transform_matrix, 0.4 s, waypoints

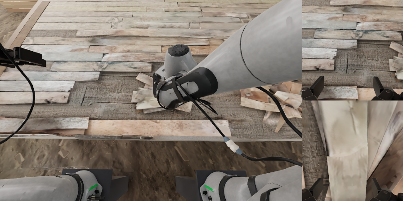R 419 -106 39, 0 -6 -100, 100 0 0, 90. L 351 365 391, 49 -1 -87, 2 -100 2, 90. Camera 72 4 706, 46 0 -89, 1 -100 0
right matrix: -0.003 1.000 -0.004 0.419 0.998 0.003 -0.059 -0.106 -0.059 -0.004 -0.998 0.039; gripper: 0.090
left matrix: 0.871 0.019 0.491 0.351 0.026 -1.000 -0.006 0.365 0.491 0.018 -0.871 0.391; gripper: 0.090

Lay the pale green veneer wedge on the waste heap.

right matrix: -0.003 1.000 -0.005 0.419 0.998 0.002 -0.062 -0.110 -0.062 -0.006 -0.998 0.022
